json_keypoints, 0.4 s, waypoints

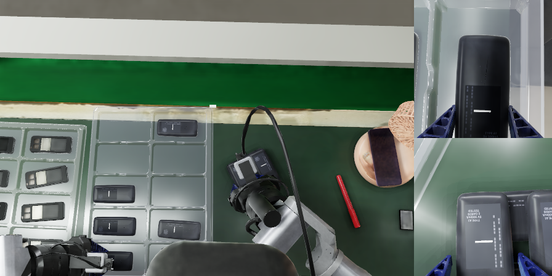R 300 -104 31, 48 24 -85, 45 -89 0, 57. L 91 247 17, 2 -53 -85, -100 -3 0, 47. Camera 154 -9 1125, 23 1 -97, 2 -100 0
{"right": {"points": [242.9, -133.0, 132.8, 282.5, -69.7, 31.3, 317.5, -138.3, 31.4]}, "left": {"points": [89.5, 310.5, 118.9, 58.1, 245.5, 17.3, 124.9, 247.9, 17.1]}}

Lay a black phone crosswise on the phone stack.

{"right": {"points": [231.2, -173.0, 176.5, 263.1, -106.2, 74.5, 305.2, -171.0, 74.5]}, "left": {"points": [90.0, 306.8, 140.6, 63.9, 242.1, 39.1, 120.0, 244.0, 38.9]}}
